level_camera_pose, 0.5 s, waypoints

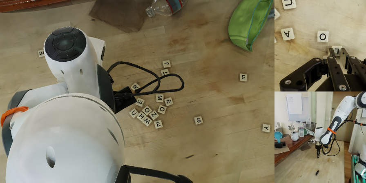R -117 880 235, 0 100 0, -86 0 -51, 17. Camera 893, 0 96 28, 100 0 0
R471720309500600500414500449017

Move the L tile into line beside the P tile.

R468719305500600500410500457000
